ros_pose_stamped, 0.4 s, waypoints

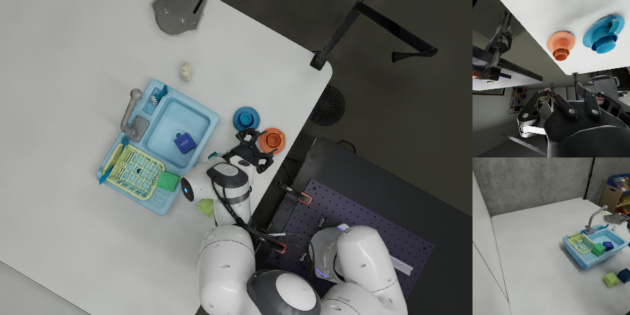R 340 -205 162, -40 -69 -60, 86 -51 1, 62. Camera 391 -66 1319, 1 -4 -100, -88 -48 1
pose: {position: {x: 0.3395, y: -0.2049, z: 0.1621}, orientation: {x: 0.777, y: 0.444, z: -0.386, w: 0.224}}
gripper: {position: 0.0622}

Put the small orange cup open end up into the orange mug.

finished: true
